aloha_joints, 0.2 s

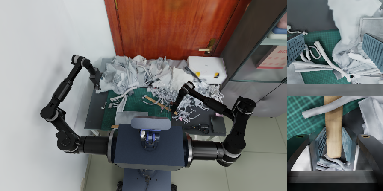R joints -19 59 -77 77 74 -13, 428 -208 15, 2 5 -100, 87 -49 0, 25. L joints -5 42 -67 92 -85 77, 568 425 198, 17 0 -98, 98 -9 17, 82. Camera -172 14 1360, 48 3 -87, 5 -100 -1
[-0.087, 0.727, -1.166, 1.604, -1.484, 1.338, 0.98, -0.332, 1.032, -1.347, 1.338, 1.295, -0.227, 0.30]

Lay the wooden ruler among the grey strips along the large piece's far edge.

[-0.087, 0.727, -1.166, 1.604, -1.484, 1.338, 1.00, -0.320, 1.026, -1.379, 1.340, 1.309, -0.204, 0.00]
